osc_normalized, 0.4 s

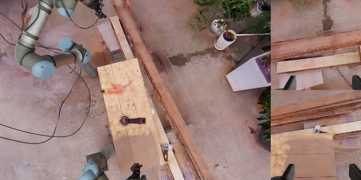R 368 -542 1111, 45 -1 -89, -3 -100 0, 87. L 373 562 1112, 47 0 -88, 1 -100 0, 87. Camera 405 -209 2148, 4 16 -99, 97 -24 0

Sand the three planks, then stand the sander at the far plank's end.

[-0.032, 0.600, -0.256, 0.023, 0.211, -0.086, -1.00, 0.000, 0.000, 0.000, 0.000, 0.000, 0.000, -1.00]
